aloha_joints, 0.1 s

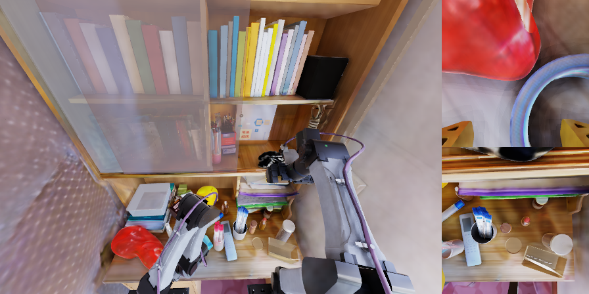R joints -13 78 97 -82 -7 -10, 280 -254 484, 47 2 -88, -1 -100 -2, 93. L joints -40 137 17 25 -36 -96, 156 205 32, 33 50 -80, 81 -59 -3, 51. Camera -95 13 896, 82 -5 -57, -4 -100 2
[-0.706, 2.384, 0.288, 0.430, -0.635, -1.669, 0.55, -0.229, 1.355, 1.696, -1.436, -0.124, -0.179, 1.00]

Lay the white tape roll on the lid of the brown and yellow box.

[-0.681, 2.435, 0.284, 0.556, -0.641, -1.637, 0.54, -0.229, 1.355, 1.696, -1.436, -0.124, -0.179, 1.00]
